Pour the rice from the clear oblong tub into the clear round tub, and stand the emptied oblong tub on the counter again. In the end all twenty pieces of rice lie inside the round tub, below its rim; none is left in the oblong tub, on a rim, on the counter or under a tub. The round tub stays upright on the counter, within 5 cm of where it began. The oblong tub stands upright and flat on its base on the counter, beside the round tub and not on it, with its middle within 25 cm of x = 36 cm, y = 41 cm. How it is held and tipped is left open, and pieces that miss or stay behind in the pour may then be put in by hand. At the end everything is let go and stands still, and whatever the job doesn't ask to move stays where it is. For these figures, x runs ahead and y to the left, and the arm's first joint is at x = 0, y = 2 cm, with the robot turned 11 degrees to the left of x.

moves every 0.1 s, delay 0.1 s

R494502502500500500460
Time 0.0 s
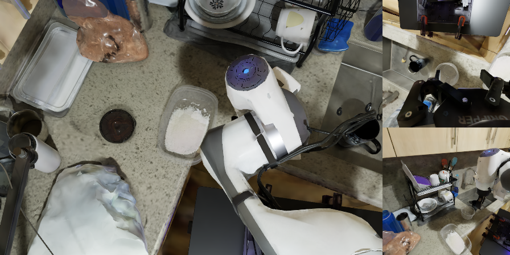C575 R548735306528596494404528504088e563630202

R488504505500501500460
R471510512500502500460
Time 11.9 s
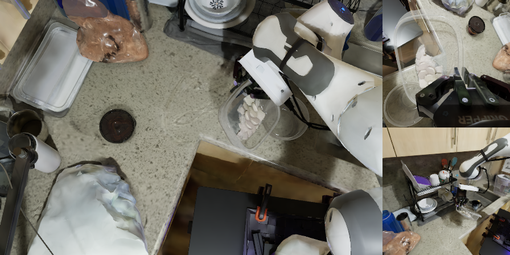C575 R532750342444582486439472574014e571629252

R532486514504516524490
R534489508505514523490
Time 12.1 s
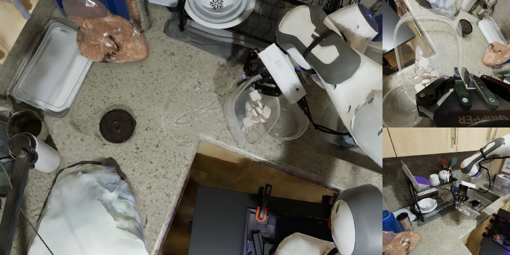C575 R536746345433574492449463578014e574629252

R534492503505512522490
R531495496505509520490
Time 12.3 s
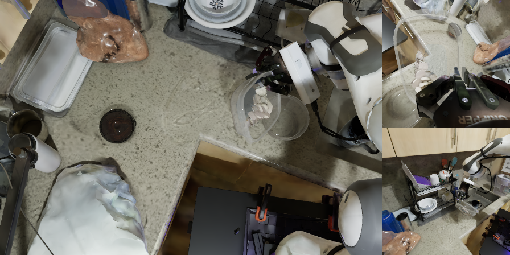C575 R542744347424565499460455579014e576629253

R528497493504507519490
R524499490504504517490
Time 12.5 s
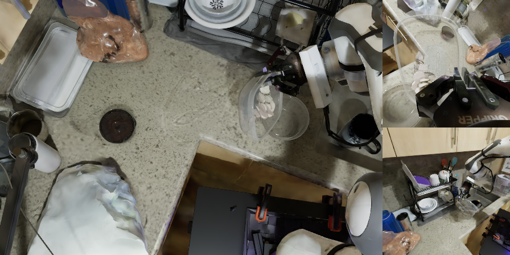C575 R546742347418557503467448579014e579629253

R521500490504503516490
R519501490503502515490
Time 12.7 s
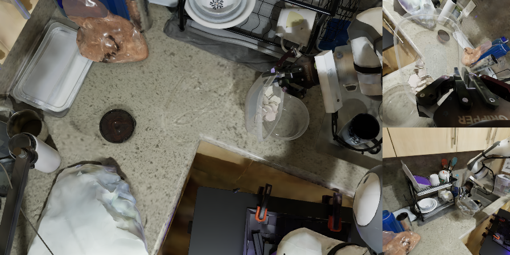C575 R549741346413549505473444578014e582630255

R518501491503502514490
R518501492503501514490
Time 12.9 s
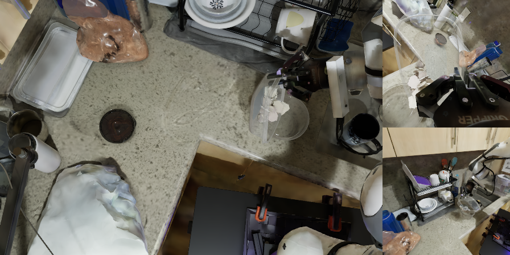C575 R552741344410543507477440577014e584631256

R519501493503501514490
R520501494503501514490
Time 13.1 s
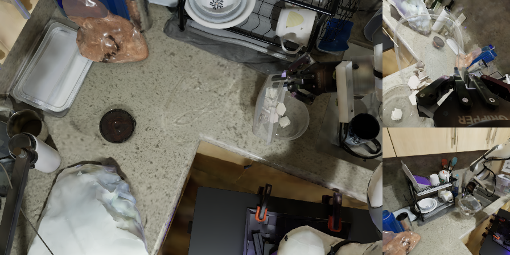C575 R554740343407536507481437575014e587632257

R520502495502501515490
R520502495502501515490
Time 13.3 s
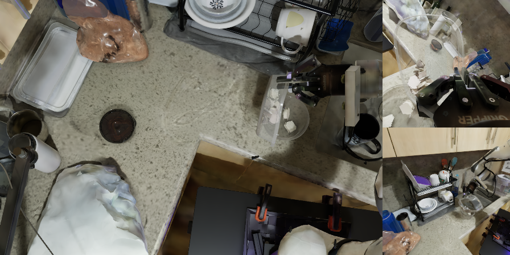C575 R557739342405529508486434574014e590634259

R520503495502501515490
R521504495502501515490
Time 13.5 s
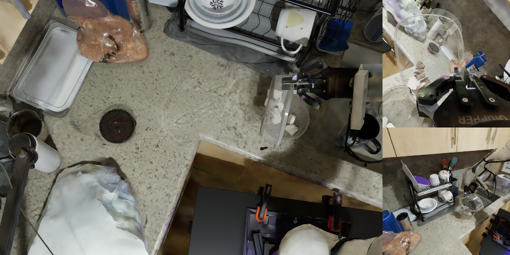C575 R560739341403522509491431572014e594636261

R521505495502501514490
R521506494502501514490
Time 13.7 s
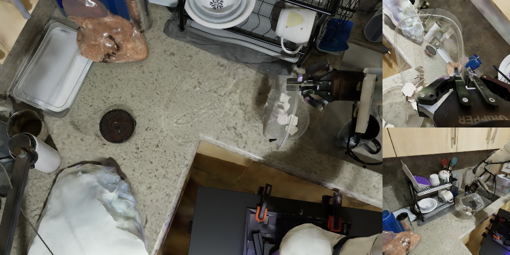C575 R563738341401514510497429571014e598638263

R521506494502500514490
R520507493502500514490
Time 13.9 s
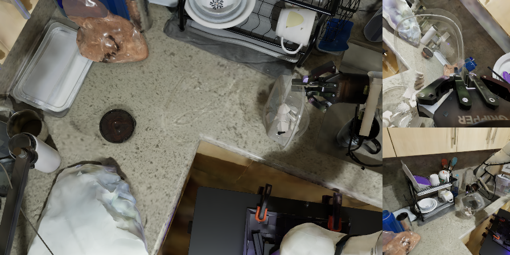C575 R566738340401507511503427569014e602641265

R519509492502499514490
R516511492501499511490
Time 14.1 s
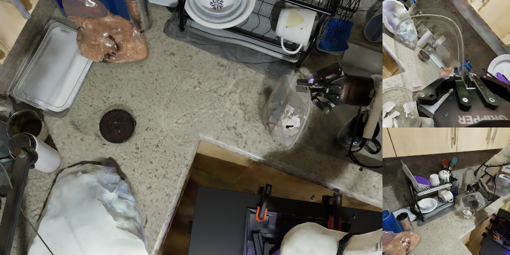C575 R569737340401499511509426567014e606644267

R512511493500498508490
R507511493498498504490
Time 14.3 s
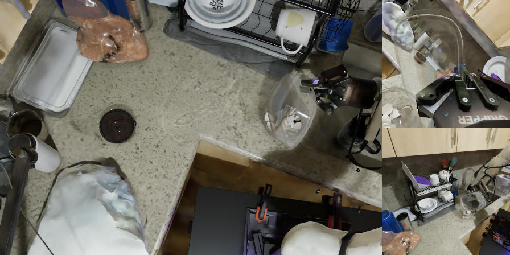C575 R571737340401493512514426565014e609646268

R503510493498497501490
R501509493497497499490
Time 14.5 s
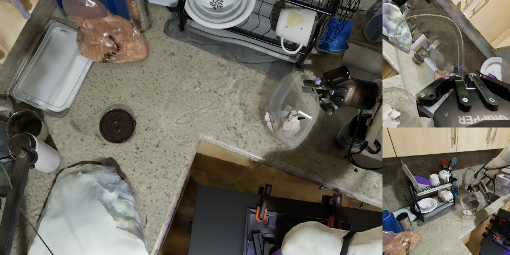C575 R572738340401490512515426565014e611648269

R500509492497497498490
R499509491497497498490
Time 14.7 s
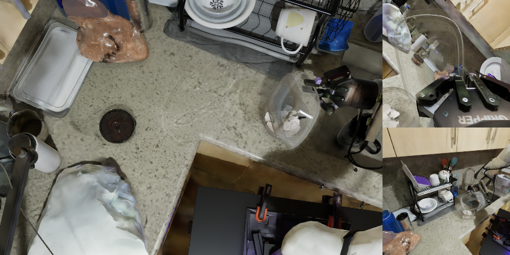C575 R572738340401490512515426565014e611648269

R499508492497498498490
R499507495497499498490
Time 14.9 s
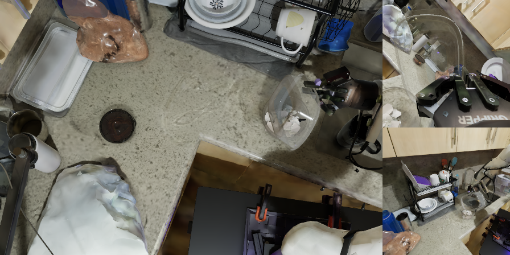C575 R572739339401491510514426566014e612648269

R499505497
R498503499
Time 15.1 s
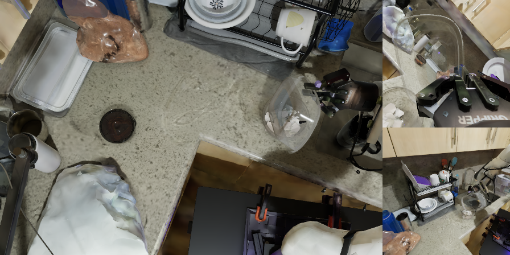C575 R572739338401491510513426566014e612649269

R498502500
R497502500
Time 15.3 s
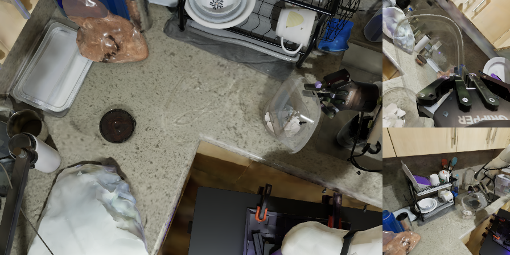C575 R572739338401491510513427567014e612649269

R498502500
hold
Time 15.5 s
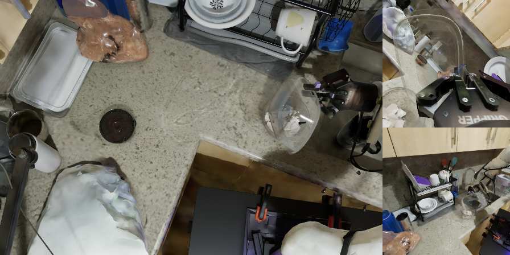C575 R572740338401492510512427567014e611649269

hold
hold
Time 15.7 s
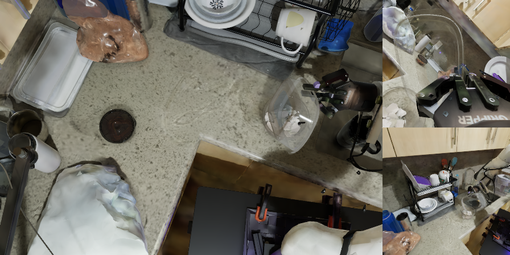C575 R572740338401492510512427567014e611649269

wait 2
R500498500
R500498500
R496495502500500497490
R491493503499500494490
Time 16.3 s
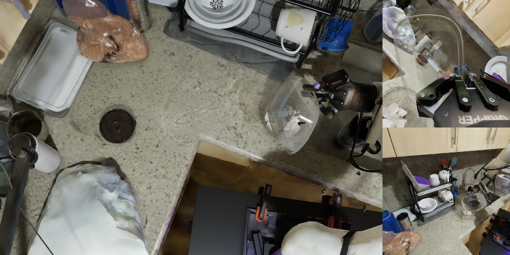C575 R572740338401493510512427568014e611648269

R477488508496500486490
R464483512493500478490
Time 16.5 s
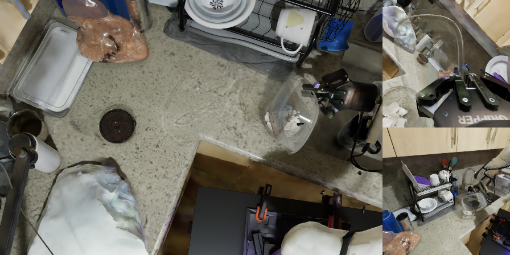C575 R571740338401497510509428568014e608646268

R446480517491501469490
R433478520489501463490
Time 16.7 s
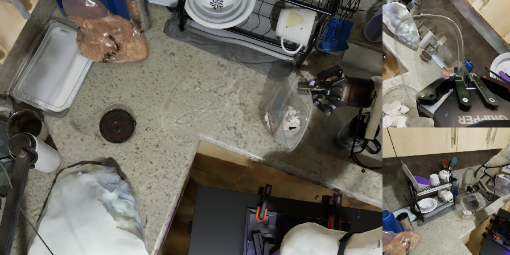C575 R565739341401510509499430571014e601640265

R423483520488501460490
R420490519488502459490
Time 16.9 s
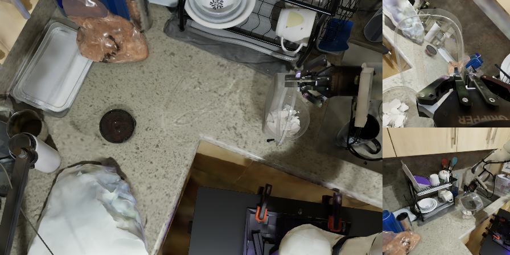C575 R554737345405530506484436575014e589634259

R421501519488503459490
R423511519489503460490
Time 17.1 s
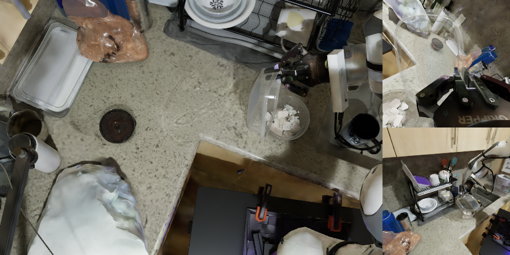C575 R542736349414551505472445579014e578629253

R428525518488502460490
R431534520488501461490
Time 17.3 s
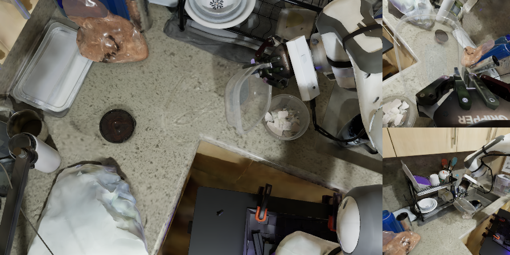C575 R530738350428569502462458582014e571628249

R434543524487500462490
R435549529487500464490
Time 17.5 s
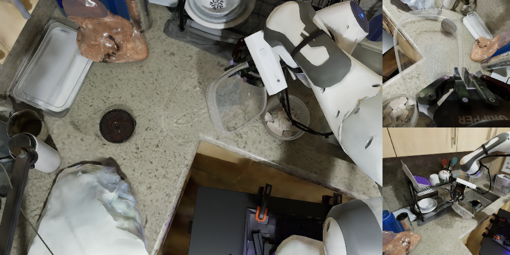C575 R521743350446584498454473584014e568628250

R438560533487501466490
R440571535487502467490
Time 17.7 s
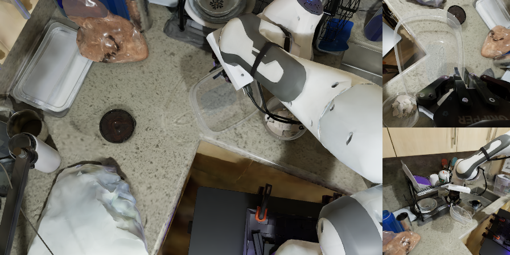C575 R513749352465593493449487585014e567631258

R448582534486502469490
R457591531486503469490
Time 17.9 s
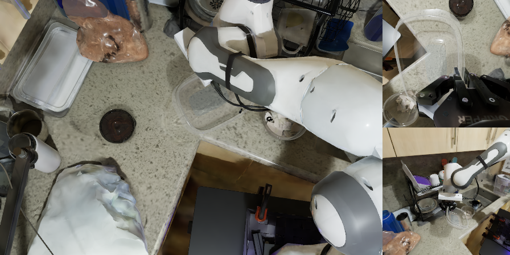C575 R504758355482598489448500586014e565637269

R471592526486503471490
R482590523487502473490
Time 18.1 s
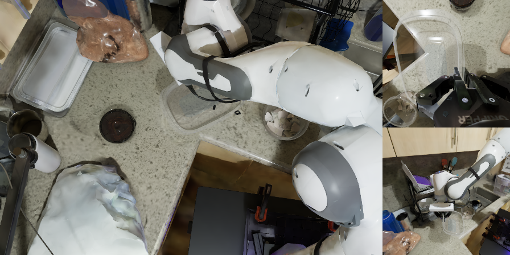C575 R499770357497599484450513586014e559645280

R490578519490502481490
R494566517493501488490
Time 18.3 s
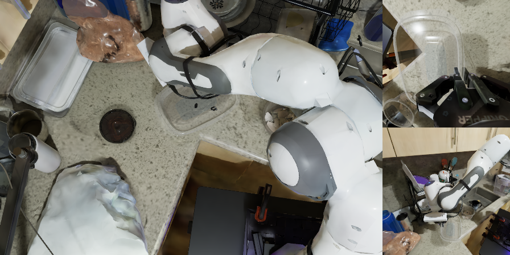C575 R497782358508598479453522585014e553655288

R498551513495501494490
R501539510496500496490
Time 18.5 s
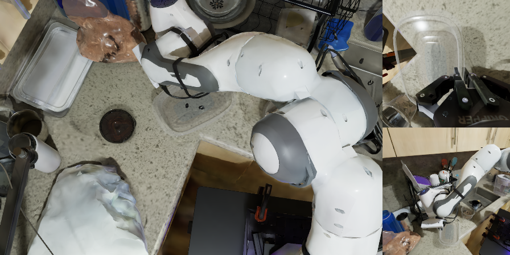C575 R496790360511597478454525585014e550661292

R502527507497500497490
R501520504497500498490
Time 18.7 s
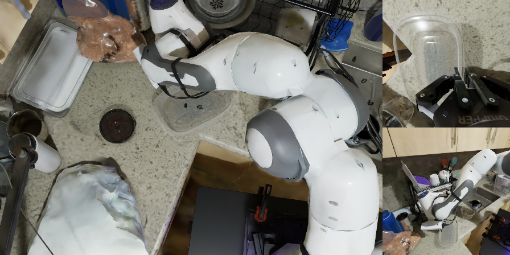C575 R496793361511597477455525585014e550664294

R500515502498500498490
R500512501498500498490
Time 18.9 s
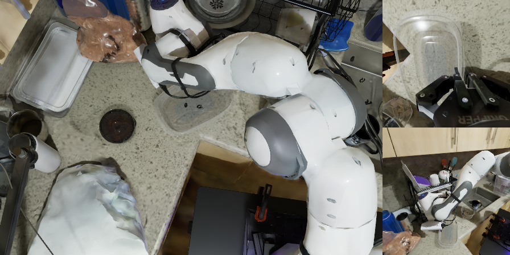C575 R496794361511597477455525586014e549665295

R500512501498499498490
R501512501498499498490
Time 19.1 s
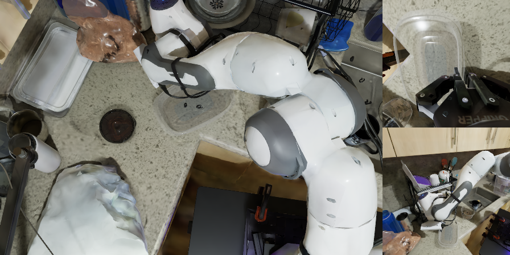C575 R496794361511597477455525586014e549665295

R501512501498499498490
R501511500497500498490
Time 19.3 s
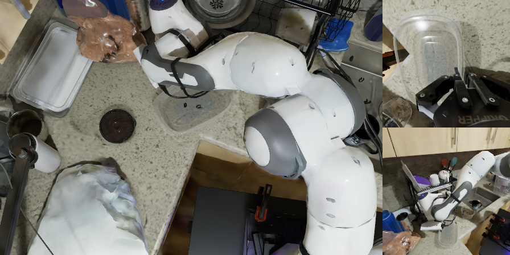C575 R496795361512597477455526585014e549666295

R501508500
R500504501
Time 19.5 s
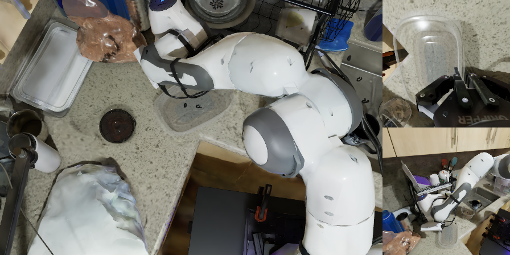C575 R496796361513596476455528585014e548667296

hold
hold
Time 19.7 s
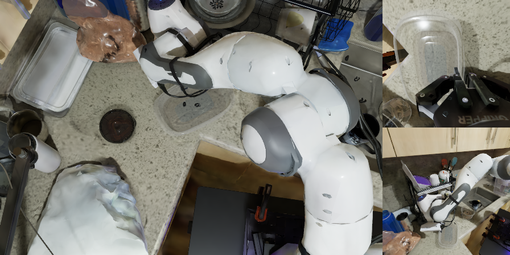C575 R496796361513596475455528585014e548668296

hold
hold
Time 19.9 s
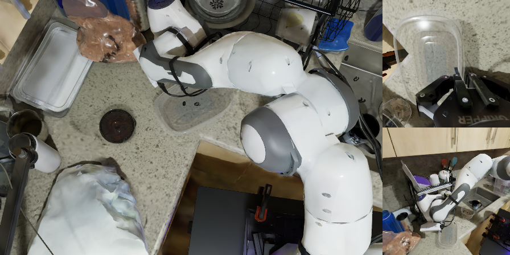C575 R496796362513596475455529585014e548668297

hold
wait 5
R500501499501500501529
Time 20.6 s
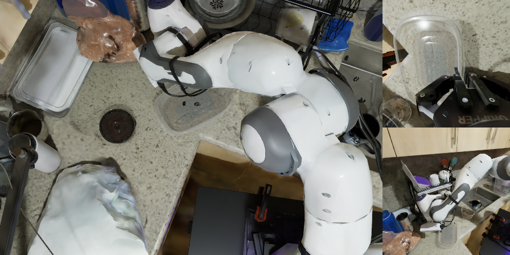C575 R496796362513596475455529585014e548668297

R500501499501500501529
R500501499501500501529
